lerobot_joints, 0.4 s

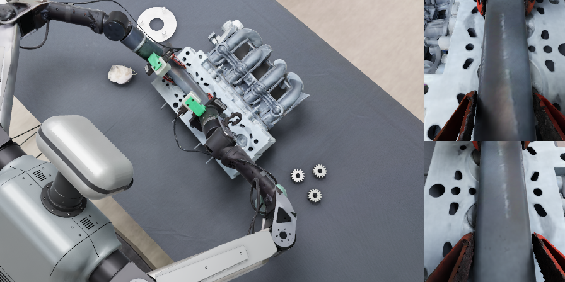R joints 25 151 -67 -46 -47 4, 481 21 150, 40 65 -65, 89 -11 43, 50. L joints -26 131 -79 -15 34 71, 497 150 149, 22 -75 -63, -90 10 -43, 50. Camera 153 -307 1424, 20 18 -96, 69 -73 1
{"right_j1.pos": 25.3, "right_j2.pos": 151.4, "right_j3.pos": -66.7, "right_j4.pos": -46.3, "right_j5.pos": -46.6, "right_j6.pos": 4.2, "right_grip.pos": 52, "left_j1.pos": -26.1, "left_j2.pos": 131.3, "left_j3.pos": -78.9, "left_j4.pos": -15.1, "left_j5.pos": 33.6, "left_j6.pos": 70.9, "left_grip.pos": 53}

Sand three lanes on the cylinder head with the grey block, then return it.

{"right_j1.pos": 24.1, "right_j2.pos": 146.6, "right_j3.pos": -64.3, "right_j4.pos": -45.5, "right_j5.pos": -44.9, "right_j6.pos": 1.5, "right_grip.pos": 9, "left_j1.pos": -25.2, "left_j2.pos": 133.8, "left_j3.pos": -77.0, "left_j4.pos": -7.8, "left_j5.pos": 33.0, "left_j6.pos": 62.7, "left_grip.pos": 8}
